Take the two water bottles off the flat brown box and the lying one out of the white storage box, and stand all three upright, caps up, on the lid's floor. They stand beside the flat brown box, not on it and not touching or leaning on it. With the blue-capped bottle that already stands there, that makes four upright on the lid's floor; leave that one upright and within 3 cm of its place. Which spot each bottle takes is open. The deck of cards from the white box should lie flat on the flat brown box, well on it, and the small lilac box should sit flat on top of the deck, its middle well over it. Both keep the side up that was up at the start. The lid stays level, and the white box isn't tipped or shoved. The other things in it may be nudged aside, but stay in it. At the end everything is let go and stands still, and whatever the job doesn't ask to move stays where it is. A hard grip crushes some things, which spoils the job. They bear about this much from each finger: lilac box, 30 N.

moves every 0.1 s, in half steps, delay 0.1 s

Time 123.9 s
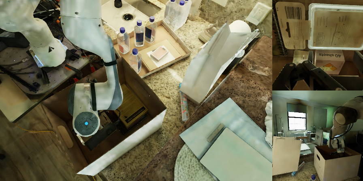C563 R439705312473592529426500432074e447562379

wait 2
R495502503497504497500
R494508506492508493500
R485514512487512489500
R480518521485514487500
R479516533489510488500
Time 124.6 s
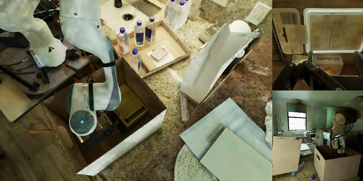C563 R438707310477594525423499437074e447562379

R484512541495504490500
R491506541499498491500
R496500537501496492500
R499498535501496492500
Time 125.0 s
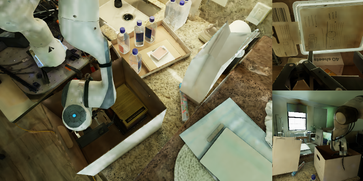C563 R434710312480595522420497441074e447562380

R499498534501496492500
R497500535503496492500
R497500535502494494500
R499498529502494494500
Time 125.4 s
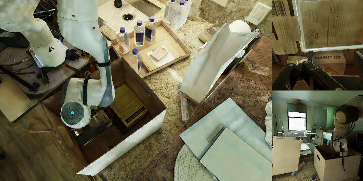C563 R433711314481596522419498441074e447561380

R501496528502494494500
R502496526502494494500
R503494524502494494500
R504494520502494494500
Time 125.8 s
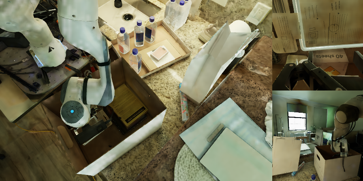C563 R433711315481596522419497441074e446561380

R506494519502494494500
R505494516502496494500
R504494512
R502496507
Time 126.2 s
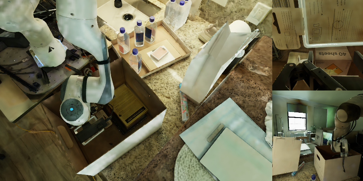C563 R433711318483596522421500439074e445559381

hold
hold
hold
R499502497
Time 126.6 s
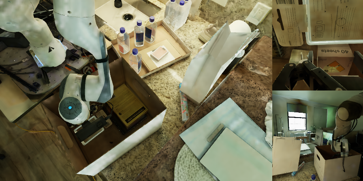C563 R433710318483596522421501439074e444558381

R499502497
R499502497
R499502497
R499502497
R499502497
R499502497
R499502497
R499502497
R499502497
R499502497
R499502497
R499502497
R499502497499500502488
R499502496500500500488
R501502496500500500490
hold
